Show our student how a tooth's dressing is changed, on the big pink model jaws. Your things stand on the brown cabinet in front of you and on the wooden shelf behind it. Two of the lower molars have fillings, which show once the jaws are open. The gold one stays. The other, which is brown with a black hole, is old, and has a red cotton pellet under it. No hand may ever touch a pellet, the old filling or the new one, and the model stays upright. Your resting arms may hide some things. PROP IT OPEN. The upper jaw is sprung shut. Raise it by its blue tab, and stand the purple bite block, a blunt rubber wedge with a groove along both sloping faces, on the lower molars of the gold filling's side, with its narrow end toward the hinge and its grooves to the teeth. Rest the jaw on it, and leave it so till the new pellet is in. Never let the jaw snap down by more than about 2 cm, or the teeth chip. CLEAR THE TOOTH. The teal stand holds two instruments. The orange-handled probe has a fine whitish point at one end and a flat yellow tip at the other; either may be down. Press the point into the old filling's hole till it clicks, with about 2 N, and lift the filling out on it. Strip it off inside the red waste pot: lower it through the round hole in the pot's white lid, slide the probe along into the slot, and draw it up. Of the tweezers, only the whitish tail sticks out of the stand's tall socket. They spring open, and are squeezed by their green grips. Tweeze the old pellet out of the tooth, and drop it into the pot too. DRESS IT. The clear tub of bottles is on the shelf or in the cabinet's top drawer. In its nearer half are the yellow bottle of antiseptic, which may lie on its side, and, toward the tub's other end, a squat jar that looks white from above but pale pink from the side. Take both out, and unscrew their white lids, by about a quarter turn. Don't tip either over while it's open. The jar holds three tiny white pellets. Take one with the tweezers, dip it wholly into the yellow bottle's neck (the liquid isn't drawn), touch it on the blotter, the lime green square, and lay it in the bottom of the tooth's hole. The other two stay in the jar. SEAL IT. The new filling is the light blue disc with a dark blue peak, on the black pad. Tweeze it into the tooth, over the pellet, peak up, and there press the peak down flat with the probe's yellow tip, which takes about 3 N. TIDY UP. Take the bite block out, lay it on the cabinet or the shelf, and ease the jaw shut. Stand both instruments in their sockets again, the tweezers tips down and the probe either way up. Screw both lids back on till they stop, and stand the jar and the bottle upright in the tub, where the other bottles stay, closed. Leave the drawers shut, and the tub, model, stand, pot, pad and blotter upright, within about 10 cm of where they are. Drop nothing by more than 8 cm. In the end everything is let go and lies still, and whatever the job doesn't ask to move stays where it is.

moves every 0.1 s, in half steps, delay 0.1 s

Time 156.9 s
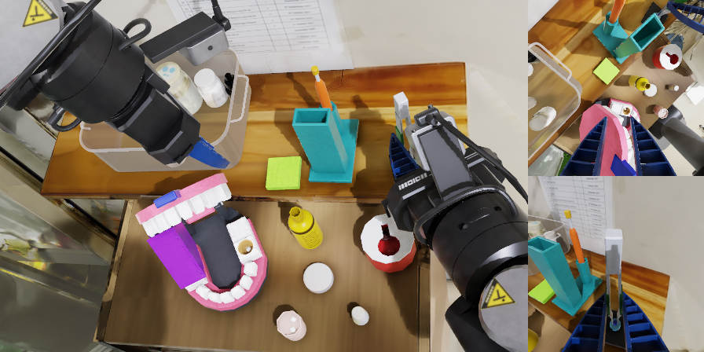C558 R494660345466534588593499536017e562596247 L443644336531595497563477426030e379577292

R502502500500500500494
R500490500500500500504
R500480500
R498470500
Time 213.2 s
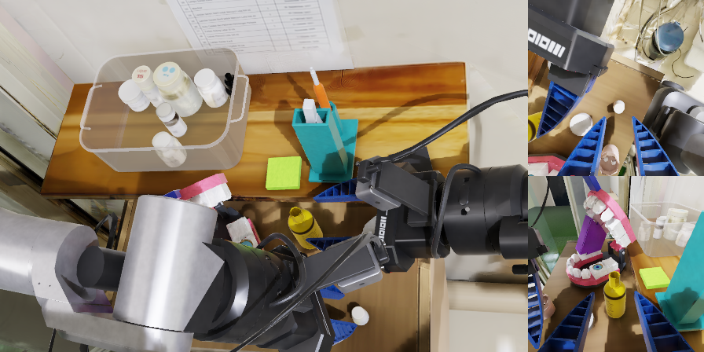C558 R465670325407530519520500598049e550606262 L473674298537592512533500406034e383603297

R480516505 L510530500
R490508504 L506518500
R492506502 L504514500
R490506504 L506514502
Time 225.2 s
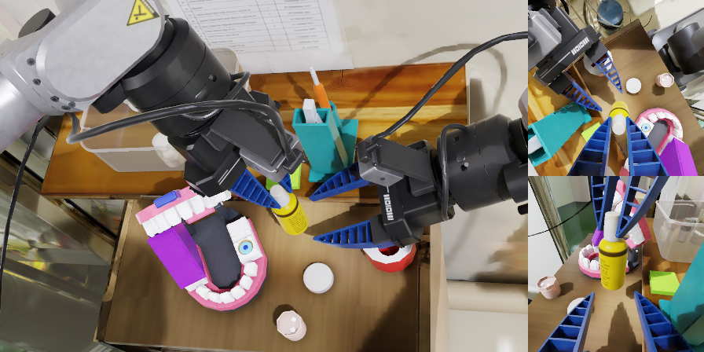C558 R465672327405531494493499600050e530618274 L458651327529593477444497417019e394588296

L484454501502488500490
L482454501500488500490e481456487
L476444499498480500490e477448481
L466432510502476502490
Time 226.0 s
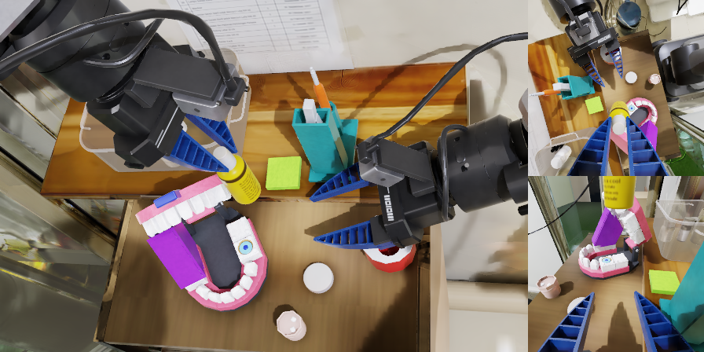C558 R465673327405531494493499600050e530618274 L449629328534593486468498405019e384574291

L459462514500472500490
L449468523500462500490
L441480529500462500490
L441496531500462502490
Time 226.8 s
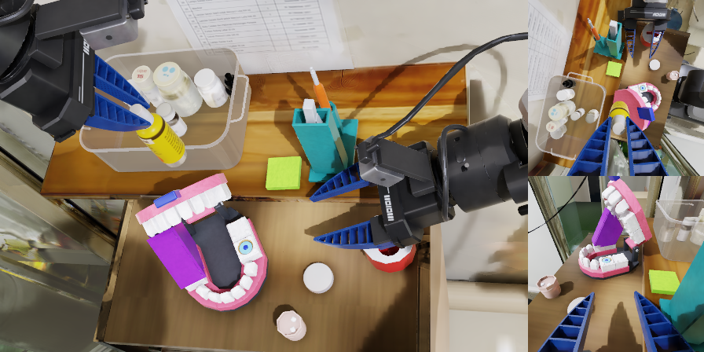C558 R465673327405531494493499600050e530618274 L430622339536593505517499401019e369569285

L454528532498472500490
L453528528498474502490
L457522530500476500490
L450522541500472500490
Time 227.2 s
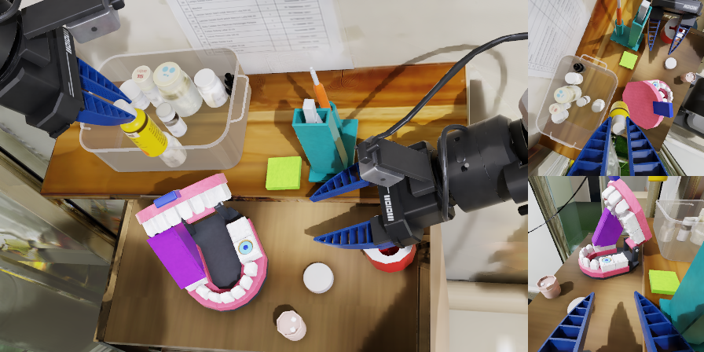C558 R465673327405531494493499600050e530618274 L422626345535593511533499406019e365570284

L450524539498474502490
L456518540498478502490
L454512550498476500490
L451514555498476500490
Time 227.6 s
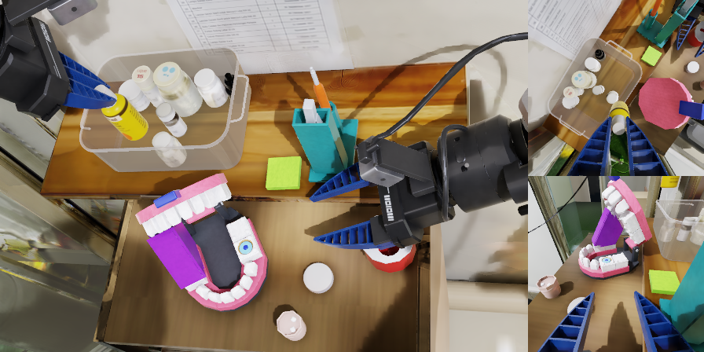C558 R465673327405531494493499600050e530618274 L413629354532593517549499413019e365572285

L468512532498486500490
L471518529498488502490
L464522544498486502490
L460528550498486500490
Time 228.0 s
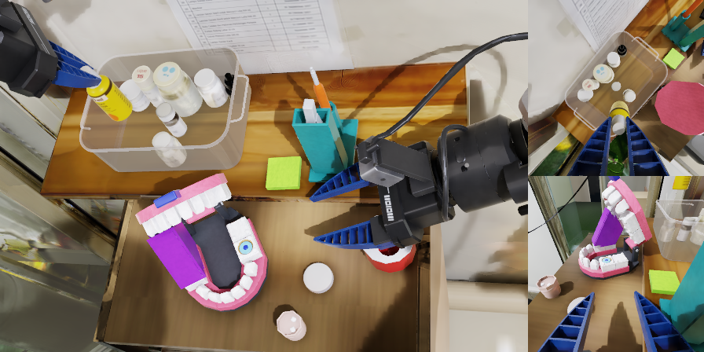C558 R465673327405531494493499600050e530618274 L406631363530593521559499419019e368575288

L477518529498490500490
L492528506
L498538498
L492542498
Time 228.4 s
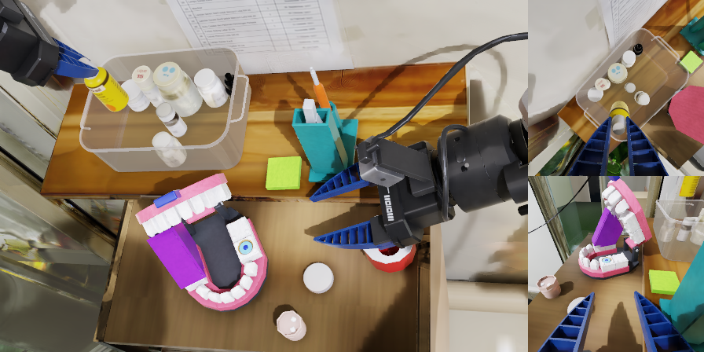C558 R465673327405531494493499600050e530618274 L403636368529593522563499422019e373579291

L492534498
L494528498
L494524498
L494520498
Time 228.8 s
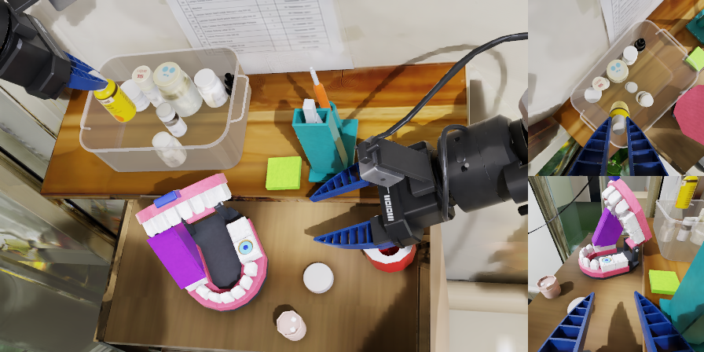C558 R465673327405531494493499600050e530618274 L403641368529593522563499422019e370581291

L494518498
L494520498
L494520498
L494514498
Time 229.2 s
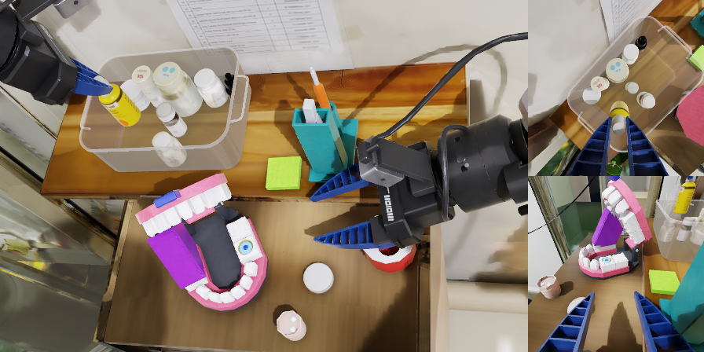C558 R465673327405531494493499600050e530618274 L403644368529593522563499422019e370582291

L494508498
L496504498
L496504498
L494504498
L494504498
L496504500
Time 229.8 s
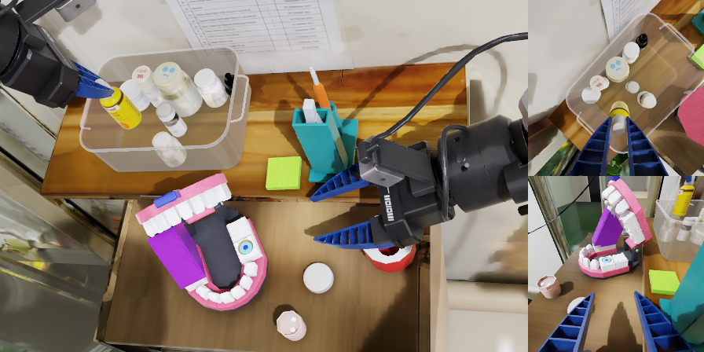C558 R465673327405531494493499600050e530618274 L403645368529593522563499422019e369582291

hold
hold
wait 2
L500522498
L500538498
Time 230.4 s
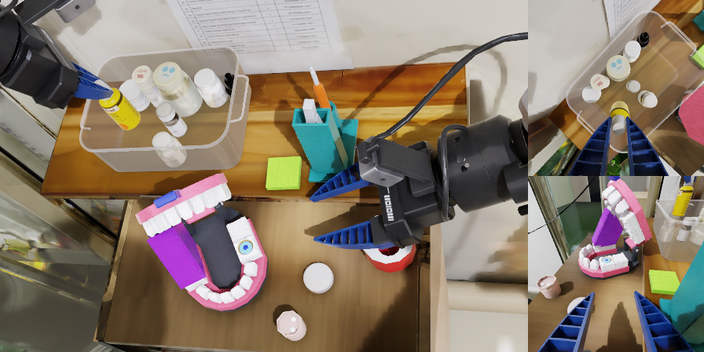C558 R465673327405531494493499600050e530618274 L402647368528593522563499422019e369582291

L496536498
L496528500
L498524500
L498522498498500500490
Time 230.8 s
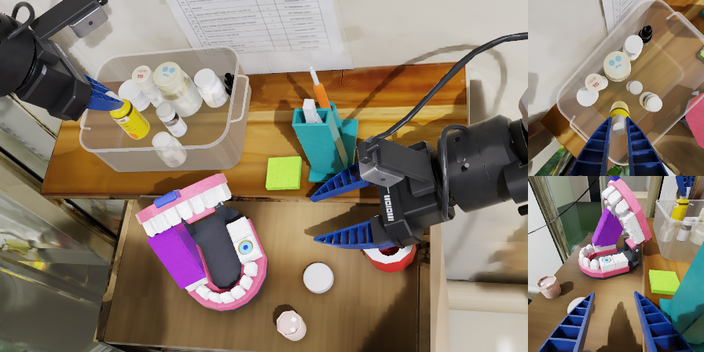C558 R465673327405531494493499600050e530618274 L402653368528593522563499422019e368585291

L498516500
L500514500
L502512500
L502514500
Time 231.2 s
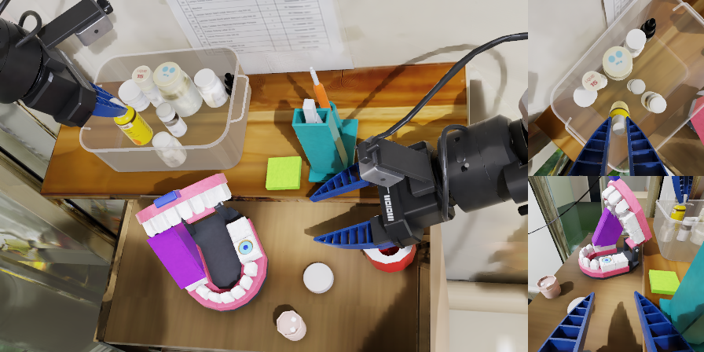C558 R465673327405531494493499600050e530618274 L402657368528594521563498423019e368586292

L500514500
L500510500
hold
hold
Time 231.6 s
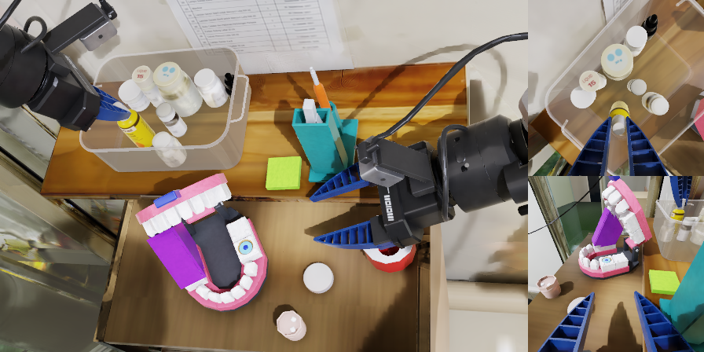C558 R465673327405531494493499600050e531617273 L402659368528594521563498423019e367587292

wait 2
R487500489500514502500 L500500500500500500514
R475498477500528502500 L500500500500500500512
R470492461498530502500e607454435 L492472492500500500509
R468488458498530502500e585470436 L483442487
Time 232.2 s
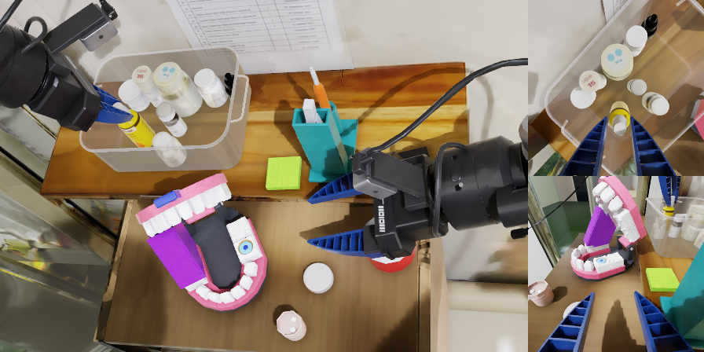C558 R463674326405531507507499600050e541613268 L402658368528594520563498422029e367587291

R476488467500520504500 L484444493
R481490471500518504500 L486446493
R483494473500526502500 L483436487
R485494471498518502500 L488442493
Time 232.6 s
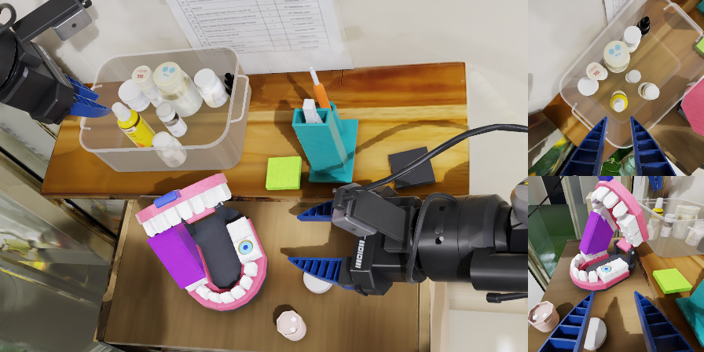C558 R459673320408530525525498597050e553610258 L398648365528594520563498422030e365582289

R484494467498520502500 L496472498
R484494467502530502500 L500492500
R484494451498532504500 L500494500
R487492449498534504500 L500494500
